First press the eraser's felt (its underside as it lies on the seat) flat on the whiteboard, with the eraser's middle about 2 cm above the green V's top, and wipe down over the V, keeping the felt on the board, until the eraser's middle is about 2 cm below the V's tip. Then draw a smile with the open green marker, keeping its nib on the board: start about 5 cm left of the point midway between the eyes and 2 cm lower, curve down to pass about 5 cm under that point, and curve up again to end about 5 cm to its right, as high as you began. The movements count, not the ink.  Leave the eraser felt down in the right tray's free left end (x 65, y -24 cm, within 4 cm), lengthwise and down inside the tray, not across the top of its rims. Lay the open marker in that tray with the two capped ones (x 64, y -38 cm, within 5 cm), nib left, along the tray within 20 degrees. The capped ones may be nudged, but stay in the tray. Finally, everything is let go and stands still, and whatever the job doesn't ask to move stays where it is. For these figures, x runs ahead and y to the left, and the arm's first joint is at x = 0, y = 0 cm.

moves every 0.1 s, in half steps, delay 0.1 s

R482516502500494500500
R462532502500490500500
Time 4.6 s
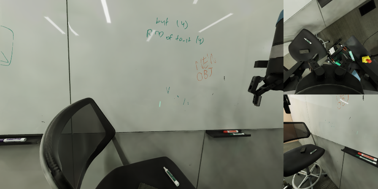C509 R615519345502600502592499461085

R431562505500476500500
R403586505498466499500
R377610505498450499500
R358628506498438499500
R345638505498426499500
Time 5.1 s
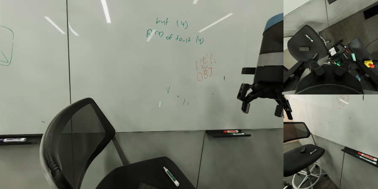C509 R602529347502600502597499476085

R339646505498416499500
R335648503496408499500
R335650503496402499500
R336650501496398499500
R336652501496396500500
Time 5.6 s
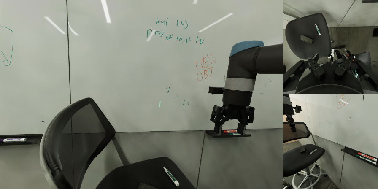C509 R578550349501600502598499522085

R337654500496396500500
R338656500496396500500
R342660502498398499500
R344662503498400499500
R350664503498406499500
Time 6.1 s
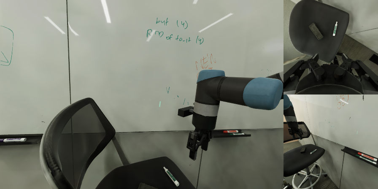C509 R554572350500600501573499569085

R353666502498412499500
R366662502498424499500
R376656502498434499500
R396640502498450499500
R411624501498462499500
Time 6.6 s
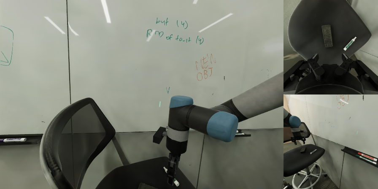C509 R533596351500600501539499592085

R432600499498476499500
R447580498498484499500
R465556497500492500500
R479536498
R488520497
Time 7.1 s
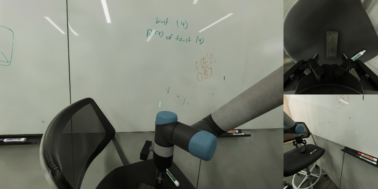C509 R525608351500600500529500596085

R494512498
R499508497
R501506498
R501504498
hold
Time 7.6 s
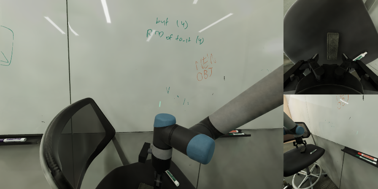C509 R524609351500600501529499596085

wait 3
R486516509498502499500
R470532520498504499500
R466550525
R467564523
R476558518
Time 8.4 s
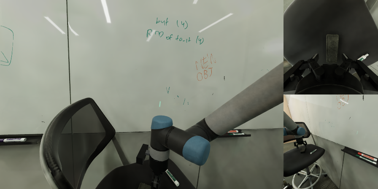C509 R521614353501600500530500595085

R485550511
R491534507
R494520504
R497510503
R497504503
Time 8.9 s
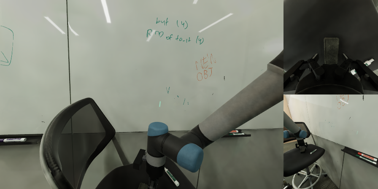C509 R520620354501600500531500595085

hold
hold
hold
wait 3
R500498500500502500460
R500498500500502500460
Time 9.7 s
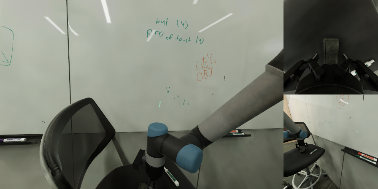C509 R519620354500600500531500595085

R500498500500502500460
R500498500500502500460
R500498500500500500460
R500498500500500500460
R500500500500500500460
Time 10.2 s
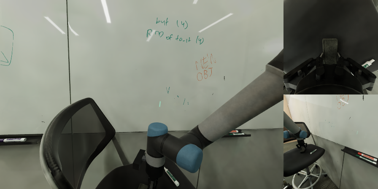C509 R519620354500600500532500595045

R500500500500500500460
R500500500500500500460
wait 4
R500474500
R500450500
R504404506515496500490
R506368511530492499490
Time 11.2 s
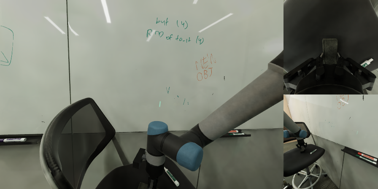C509 R519617354500600500532500595045

R517334528553486497490
R526312543571482494490
R541308564589478492490
R554308582602476491490
R566324599609474492490
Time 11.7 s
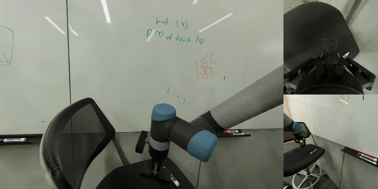C509 R522591361501594533523468592045

R574336611613474491490
R585352622613474491490
R591364629616474490490
R599370636616476490490
R605376641616476490490
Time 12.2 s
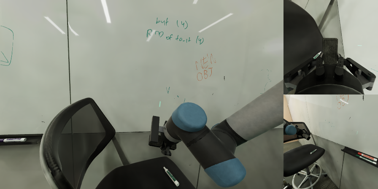C509 R532568379495561579510421561045

R607380642608478489490
R610384641603478489490
R603396629588482490490
R593408612573486490490
R573430587552490493490
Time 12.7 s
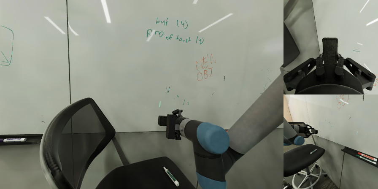C509 R546551400486516598503401516045

R555448567537494493490
R536468544523496496490
R521482528514498497490
R513494516507500499490
R506500507
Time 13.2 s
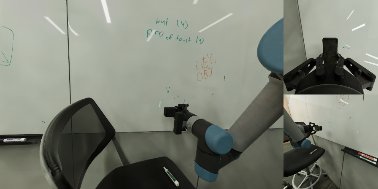C509 R553544408483500599500400501045

R503502503
R502504501
R502504501
R502504501
hold
hold
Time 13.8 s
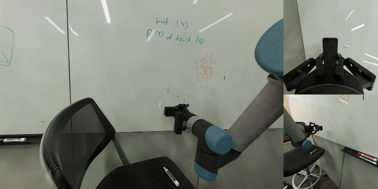C509 R553544408484500599500400500045

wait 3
R498480510
R495460517
R493426534
R488396547
R485374559
R484358567
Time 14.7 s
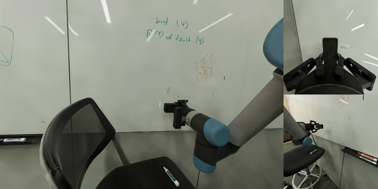C509 R552536413484500599500400500046

R484354573500502500490
R483354580
R485370580
R485386582
R488414573
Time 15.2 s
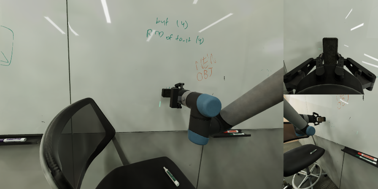C509 R550516424485501599500400501046

R489434567
R491456550
R494470536
R496482526
R496490520
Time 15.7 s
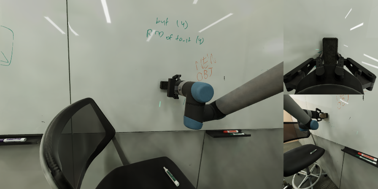C509 R548508433485500599500400500046

R497494514
R497496507
R498498506
hold
hold
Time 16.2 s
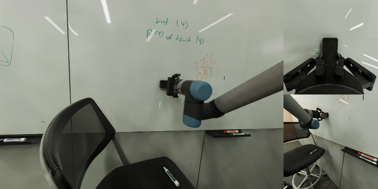C509 R548508434485500599500400500046

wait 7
R499500502
hold
hold
hold
hold
hold
R501500503
hold
hold
hold
hold
hold
hold
R501502503
hold
R501504503
R501506503
R501508503
R501512503
R501518503
R501524503
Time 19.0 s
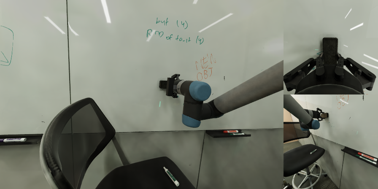C509 R548508435485500599500400500045

R500532500
R500536500
R500540500
R500544500
R500544500
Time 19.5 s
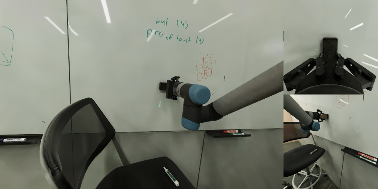C509 R548512435485500599500400500045

R500546500
R500546500
R500548500
R500546500
R500540500
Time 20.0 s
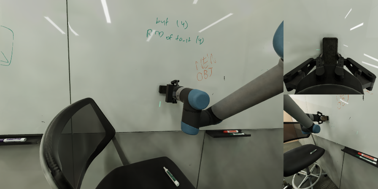C509 R548517435485499599500400499046

R501538498
R501536498
R501534498
R501534498
R500532500
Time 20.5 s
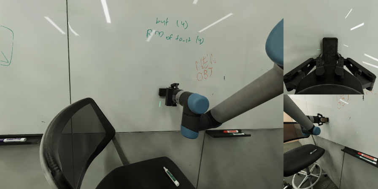C509 R548521435485500599500400500046

R500530500
R500526500
R500524500
R500524500
R500524500
